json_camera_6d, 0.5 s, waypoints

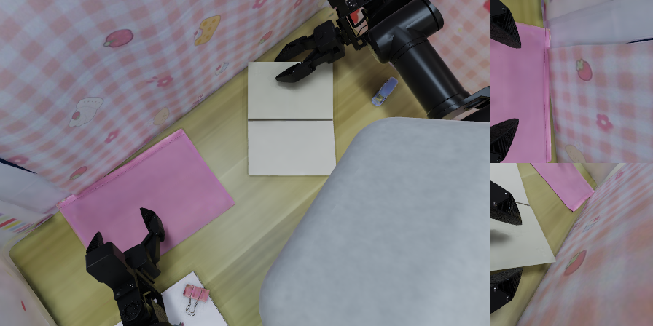R 81 -229 916, -82 35 45, 0 -79 62, 60. L -261 116 779, -41 -57 71, 86 -49 11, 92. Camera 886, 0 -22 -97
{"right": {"position": [0.081, -0.229, 0.916], "rotation": [-0.575, -0.505, -0.643, 0.001, -0.787, 0.617], "gripper": 0.060}, "left": {"position": [-0.261, 0.116, 0.779], "rotation": [-0.287, -0.661, -0.694, 0.864, -0.491, 0.110], "gripper": 0.092}}

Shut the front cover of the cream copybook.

{"right": {"position": [0.083, -0.198, 0.844], "rotation": [-0.571, -0.508, -0.645, 0.008, -0.789, 0.614], "gripper": 0.060}, "left": {"position": [-0.261, 0.116, 0.779], "rotation": [-0.287, -0.661, -0.694, 0.864, -0.491, 0.110], "gripper": 0.092}}
